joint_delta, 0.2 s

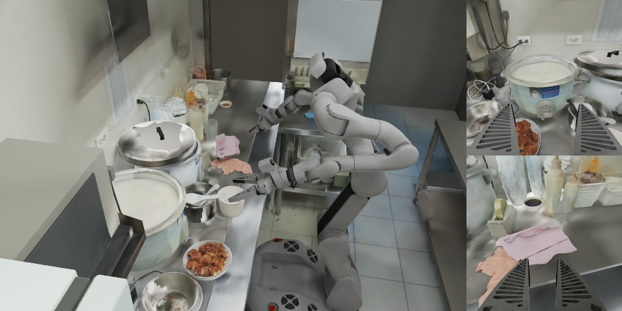R joints -103 -21 35 -136 48 -47 -12, 344 -474 155, 68 -18 -71, -25 -97 0, 53. L joints 129 -3 -8 -163 -4 17 -5, 330 267 333, 92 2 -39, 1 -100 -3, 119. Camera 134 1563 1402, 12 -82 -56, -99 -15 0

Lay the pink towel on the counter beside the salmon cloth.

R501500496498497500498501
